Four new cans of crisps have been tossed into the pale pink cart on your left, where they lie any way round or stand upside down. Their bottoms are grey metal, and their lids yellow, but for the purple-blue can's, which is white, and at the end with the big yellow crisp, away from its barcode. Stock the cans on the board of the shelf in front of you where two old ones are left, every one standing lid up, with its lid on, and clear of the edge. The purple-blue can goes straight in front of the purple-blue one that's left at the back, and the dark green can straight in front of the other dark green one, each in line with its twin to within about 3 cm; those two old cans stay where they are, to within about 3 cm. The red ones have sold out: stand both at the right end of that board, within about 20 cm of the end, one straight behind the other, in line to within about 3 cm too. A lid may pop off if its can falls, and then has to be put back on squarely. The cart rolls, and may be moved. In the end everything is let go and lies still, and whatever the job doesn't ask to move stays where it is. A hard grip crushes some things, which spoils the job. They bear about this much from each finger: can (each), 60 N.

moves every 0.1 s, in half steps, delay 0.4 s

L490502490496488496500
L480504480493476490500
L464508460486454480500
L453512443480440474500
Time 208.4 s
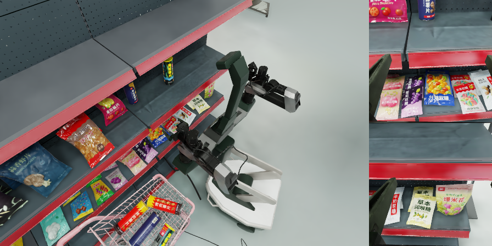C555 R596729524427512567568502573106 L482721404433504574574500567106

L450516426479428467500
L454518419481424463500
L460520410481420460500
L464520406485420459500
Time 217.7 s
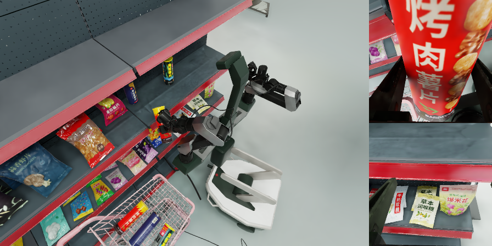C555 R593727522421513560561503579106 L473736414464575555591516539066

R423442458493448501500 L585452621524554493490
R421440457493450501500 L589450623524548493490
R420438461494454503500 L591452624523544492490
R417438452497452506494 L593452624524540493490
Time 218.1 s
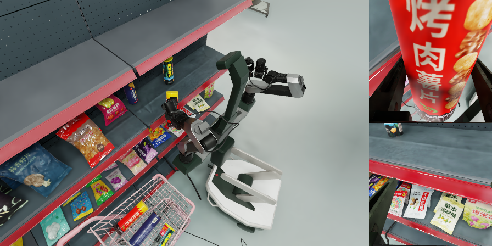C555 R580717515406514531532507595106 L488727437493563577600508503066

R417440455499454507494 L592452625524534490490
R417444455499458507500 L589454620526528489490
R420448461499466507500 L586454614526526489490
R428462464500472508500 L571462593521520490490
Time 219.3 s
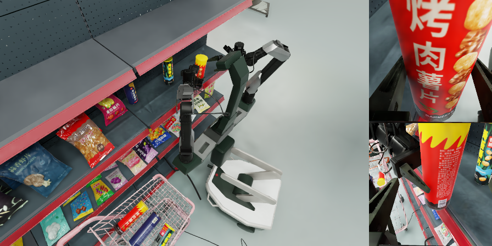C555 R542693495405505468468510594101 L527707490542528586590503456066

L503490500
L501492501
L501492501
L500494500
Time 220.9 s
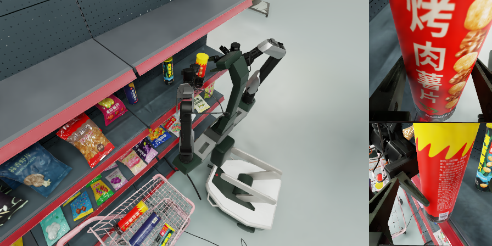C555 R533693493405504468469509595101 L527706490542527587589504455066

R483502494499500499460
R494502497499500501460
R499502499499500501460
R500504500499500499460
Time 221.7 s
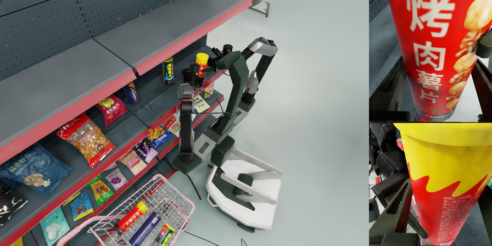C555 R525693489405502468468509594065 L527706490542526587589504455066

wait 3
L500500500500500500527
L500500500500500500527
L500502500500500500522
R501490501 L500508500
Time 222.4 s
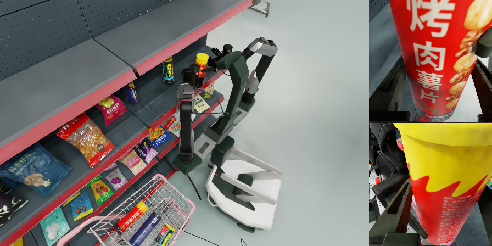C555 R525693489405502468468509594065 L527706490542527587589503455066

R501486501 L500508500
R501488501 L500506500
R500492500 L499504499
R513494504 L490498479
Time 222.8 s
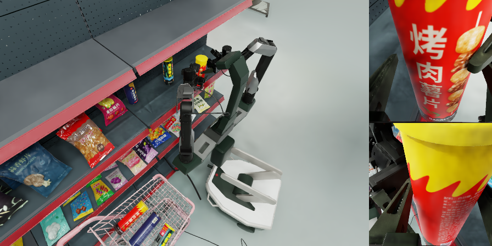C555 R524695489406505468468511594065 L527705490542525587589504456091

R525496509 L481492460
R535500530501506499490 L464478432
R535506550501512496490 L451468413
R530508580501526496490 L442488398487494496500
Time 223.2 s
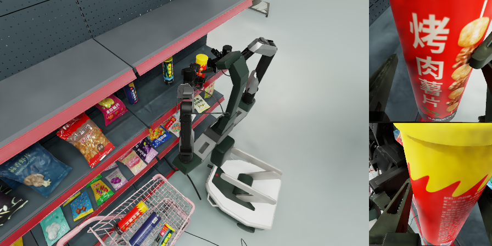C555 R525694490405504468468510594065 L527705489543526586589503455091

R526508601501534496490 L436508392476490493500
R520510615503540494490 L432534393463482485500
R514508620503542492490 L430546395456476481500
R511508623503542492490 L433556397451468475500
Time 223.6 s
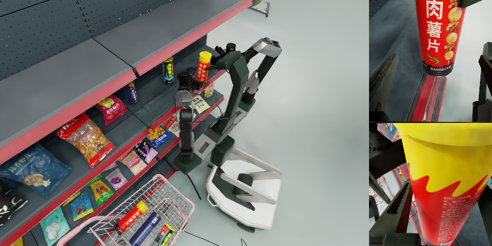C555 R531693498403504476476510597065 L520703474544529585589500454091

R510504625503542494490 L435556405449462471500
R511506626501542493490 L439554409451456467500
R510510625500540492490 L439554412449450466500
R510510627500540492490 L444552412452444463500
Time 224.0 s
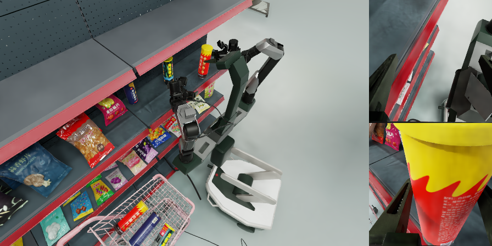C555 R535695521400509503504509600065 L507713453537550578593477471091

R511508626500538492490 L446550416454440461500
R511510626500538492490 L451548419454436458500
R513510627501538493490 L453548420455434457500
R514514626501534493490 L456546417458434457500
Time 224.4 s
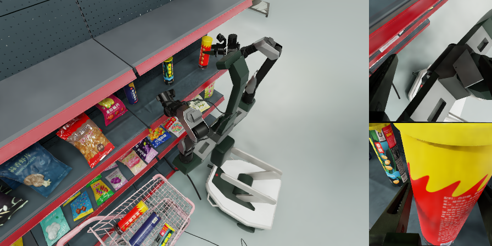C555 R537695546406513531532508594065 L496724435528568568586451513091

R514516626501534493490 L457546416459434456500
R514518620501532493490 L459544412461434454500
R513522613503528494490 L459542409462434453500
R512526595501524496490 L459542401465436453500
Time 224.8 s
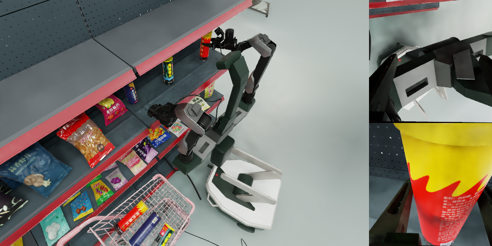C555 R539697570417516553555505584065 L487734419522580556554442561091

R509528578501520496490 L457544393468440453500
R505530554501512499490 L455548382474444456500
R504532538503508500490 L453550375476448459500
R503536520 L453554367479454464500
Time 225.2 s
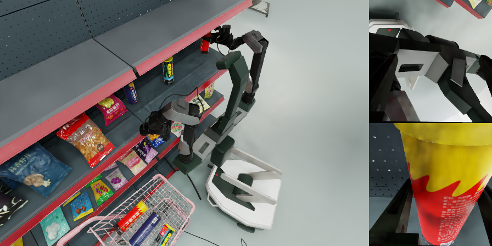C555 R542701592430518569571502571065 L479742400525587543504454589091

R501538507 L453556364483460472500
R501534501 L453558361485464479500
R501528501 L453560358486470483500
R501522501 L456564358486474489500
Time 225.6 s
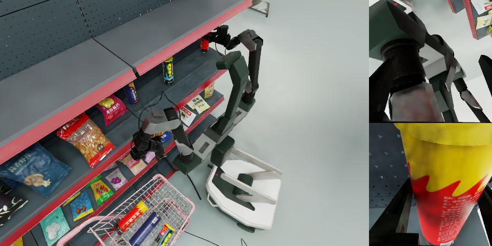C555 R542705600435516574575501566065 L470752376534587537463476590091

R501520501 L456566358486476491500
R501514501 L459566361486480497500
R501510501 L458566362484482501500
R501506501 L459568364480484505500
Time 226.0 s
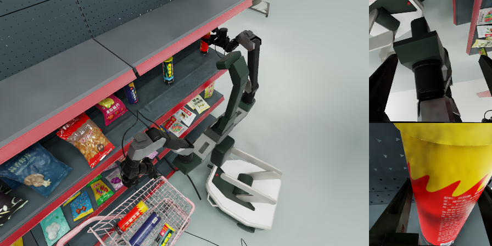C555 R542710600435517574575501566065 L460762348535587534443491582091

R501506501 L460570365479486507500
R501506501 L465572367476486510500
R501506501 L466578368474486511500
L476582389477488511500
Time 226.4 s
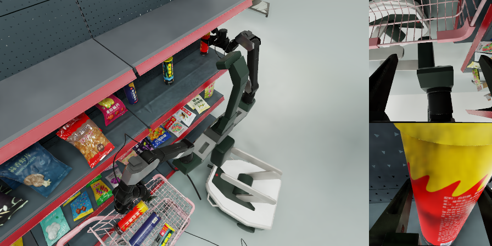C555 R542711600435517574575501566065 L451774321530591528434499575091

L483584411480490511500
L496572450489494506500
L506560480494498503500
L509534497
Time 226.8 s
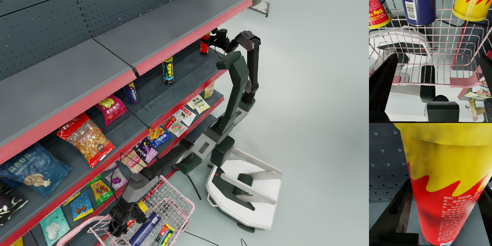C555 R542711600435517574575501566065 L443787297520597514427505568091

L507510499
L503500494
L503498494
L504500496
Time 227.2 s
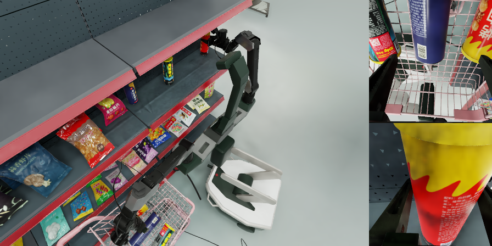C555 R542711600435517574575500566065 L443799291517598510425506566091

L504500496
L503500497
hold
hold
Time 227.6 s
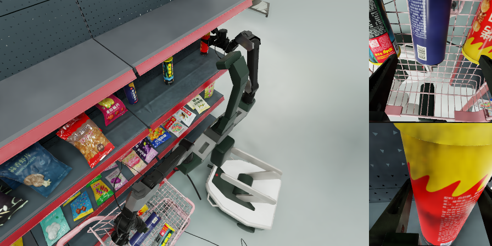C555 R542711600435517574575500566065 L443799291517598510425506566091

hold
R500504500 L506522500499500499505
R500510500 L513544502500500497505
R500508500500500500527 L521576507
R500506500499500499527 L527602510500498497500
R514494483499500499523 L527598516
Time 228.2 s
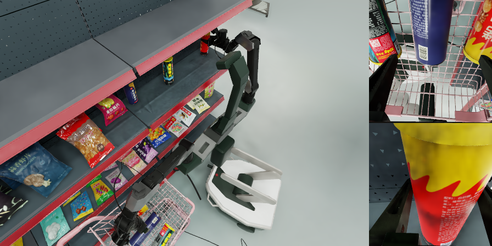C555 R542711600435517574575500566065 L443800290517598508425507566093

R526482469499500499505 L522582517
R547470443 L515558510
R562466426 L511544506
R566472422489500491500 L507524504501500499460
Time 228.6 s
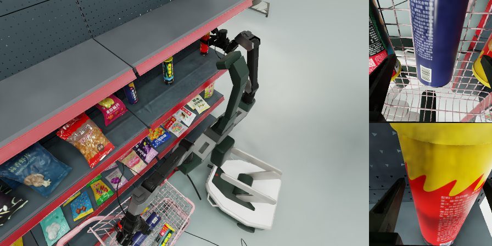C555 R543711600435516574575500566090 L447816291518598507425509566096

R563478424482500484500 L503510503501500499460
R554478433483498486500 L501502501501500499460
R547474443485498487500 L500500500500500500460
R534482458487500490500 L501500501500500500460
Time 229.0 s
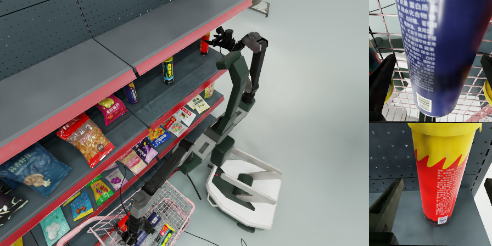C555 R554706587436521574576500565091 L449824292518598508425509566082

R524486471492500494500 L501500501500500500460
R510492485
R503498494
hold
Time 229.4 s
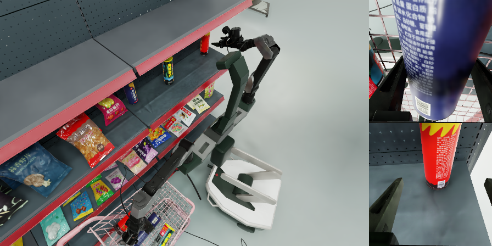C555 R564703576439535571576500565091 L449824292518598508425509566065

hold
hold
hold
hold
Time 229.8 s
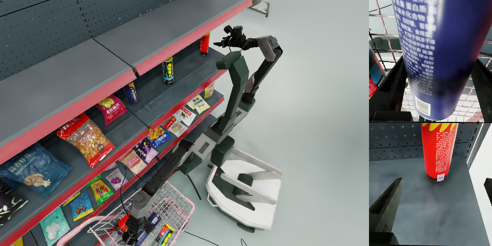C555 R565702575440537571576500565091 L449824292518598508425509566065

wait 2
L500480500
L500460500
L499430504
L494408503499502501490
L494394528499506501490
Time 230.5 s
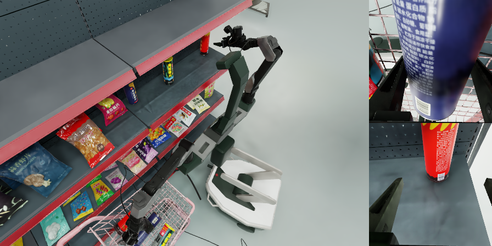C555 R565702574439537570576500565091 L449824292519598508425509566065

L498392555497508503490
L500396583494512503490
L499400593491516506490
L500402600489518508490
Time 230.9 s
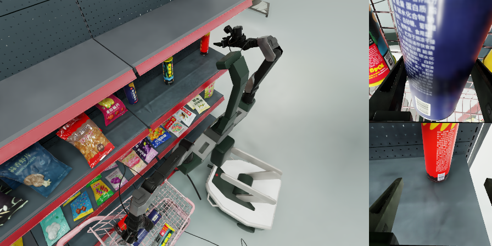C555 R565702574439537570576500565091 L451811295520598510426508566065

L503404603487518513490
L503404606481522518490
L503404609480526522490
L500404612477532528490
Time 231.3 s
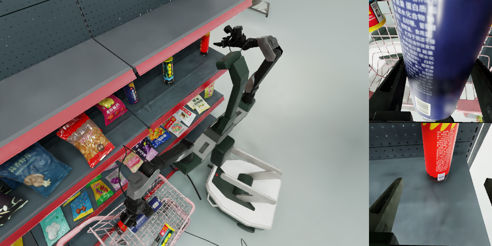C555 R565702574439537570576500565091 L452793313519598505432509573065

L500406612474536534490
L497408609473542538490
L497412606474546542490
L493416602474548548490
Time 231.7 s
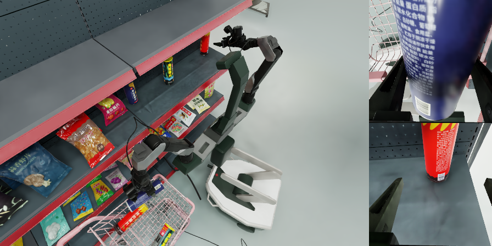C555 R565702574439537570576500565091 L454777334506599491444511582065

L493416599475552552490
L493418599480556556490
L492420597482558559490
L493422596489558561490
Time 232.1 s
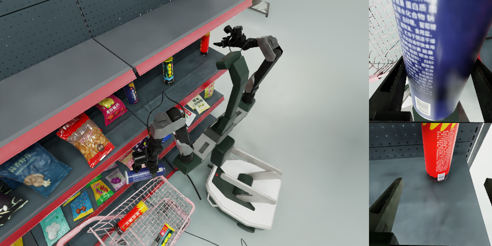C555 R565702574439537570576500565091 L454761356477595477467515593065

L495422598497558559490
L500420598504558558490
L503420600508558557490
L509418603514556551490
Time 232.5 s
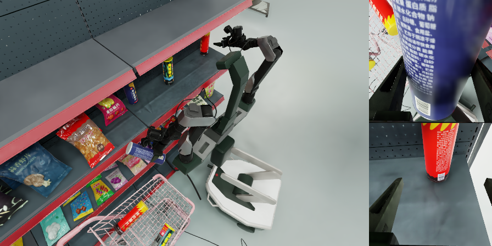C555 R565702574439537570576500565091 L454748374438577483499521598065

L513420610518558544490
L511422620517552537490
L509426626515546530490
L497444643514530517490
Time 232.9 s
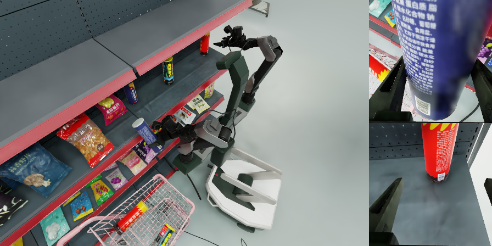C555 R565702574439537570576500565091 L455734392414550512526524593065

L481454641514510509490
L464472644511494506490
L448482632514478506490
L431496621520466509490
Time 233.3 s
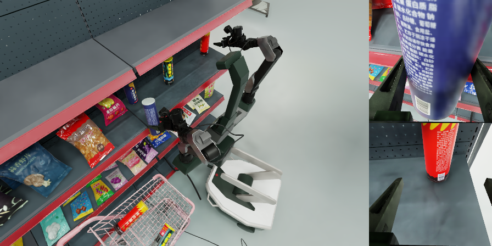C555 R565702574439537570576500565091 L456720414412528539545522586065

L418504611521458513490
L423522590521462513490
L428532573523468512490
L453542543515478507490
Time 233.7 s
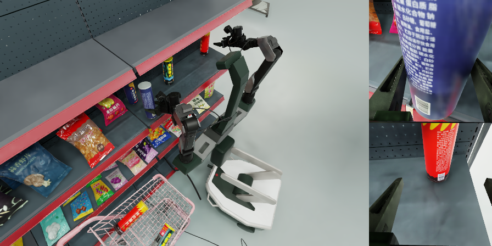C555 R565702574439537570576500565091 L446714438406518529531513594065

L473546527510490504490
L489538511506496503490
L494530506
L499522504
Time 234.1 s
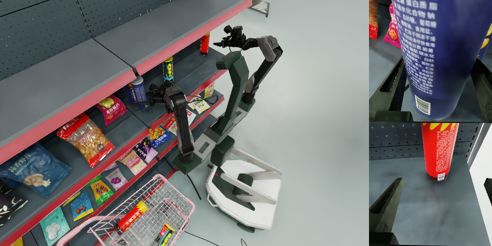C555 R565702574439537570576500565091 L433719452401509508509502600065

L499516504
L499506501
hold
hold
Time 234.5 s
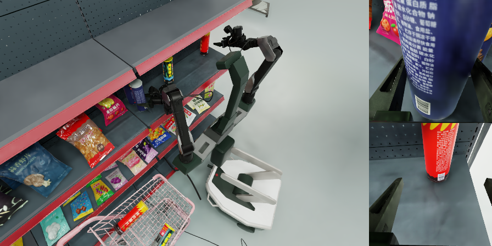C555 R565702574439537570576500565091 L431726453401508507507501600065

hold
L500504503
L500510503
L501508501500500500528
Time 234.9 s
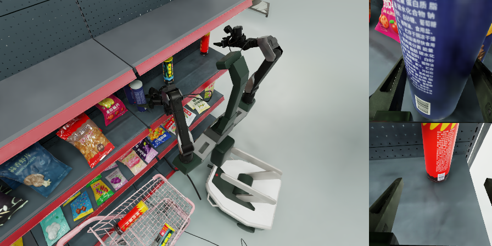C555 R565702574439537570576500565091 L431727453400507507507500600065

L500506500499502499528
L501504501499502499523
hold
hold
hold
